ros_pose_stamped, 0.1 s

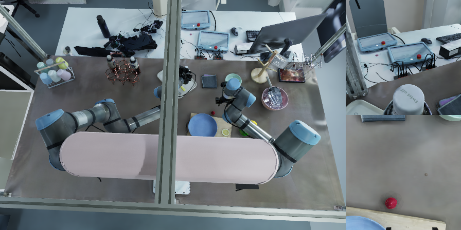R 485 -360 180, -1 0 -100, -1 -100 0, 58. L 745 -86 197, 76 -31 -57, -38 -93 0, 62. Camera -142 -28 1608, 35 2 -94, 3 -100 -1
right_pose: {position: {x: 0.4849, y: -0.3601, z: 0.1795}, orientation: {x: 1.000, y: -0.005, z: -0.003, w: 0.002}}
right_gripper: {position: 0.0575}
left_pose: {position: {x: 0.7446, y: -0.0862, z: 0.1971}, orientation: {x: 0.870, y: -0.172, z: 0.454, w: 0.087}}
left_gripper: {position: 0.0619}

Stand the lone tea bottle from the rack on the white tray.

right_pose: {position: {x: 0.4849, y: -0.3600, z: 0.1795}, orientation: {x: 1.000, y: -0.004, z: -0.003, w: 0.001}}
right_gripper: {position: 0.0578}
left_pose: {position: {x: 0.7456, y: -0.0984, z: 0.1928}, orientation: {x: 0.869, y: -0.175, z: 0.454, w: 0.089}}
left_gripper: {position: 0.0225}
